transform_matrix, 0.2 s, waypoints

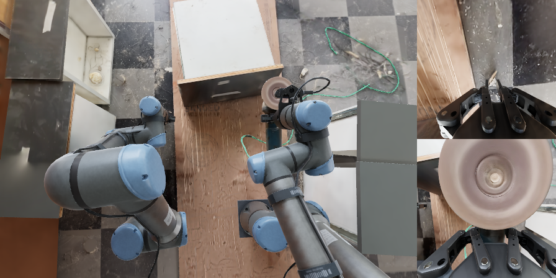R 417 -300 305, 17 0 -98, -4 -100 0, 57. L 483 174 23, 0 0 -100, 13 99 0, 22. Camera 263 -23 1095, 11 -3 -99, -4 -100 2
right matrix: 0.984 -0.037 0.175 0.417 -0.037 -0.999 -0.003 -0.300 0.175 -0.003 -0.985 0.305; gripper: 0.057
left matrix: -0.992 0.126 -0.002 0.483 0.126 0.992 0.003 0.174 0.002 0.003 -1.000 0.023; gripper: 0.022

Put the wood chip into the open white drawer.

right matrix: 0.985 0.007 0.175 0.464 0.006 -1.000 0.004 -0.287 0.175 -0.003 -0.985 0.318; gripper: 0.017
left matrix: -0.980 0.195 -0.028 0.497 0.194 0.980 0.033 0.185 0.034 0.027 -0.999 0.055; gripper: 0.000
